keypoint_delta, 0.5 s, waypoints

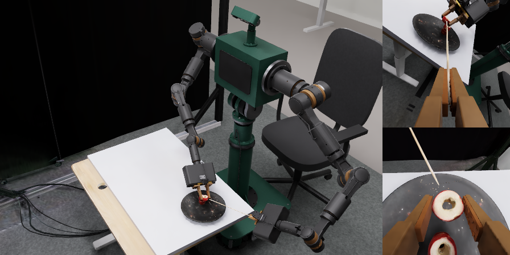R 62 1267 1303, 22 53 -82, -93 -14 -35, 28. L 250 1225 1139, -57 45 69, 50 -47 73, 1. Camera 1343, 0 56 83, 100 0 0

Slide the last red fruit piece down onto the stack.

R518482489459528508462540533 L500500500498502497502498503
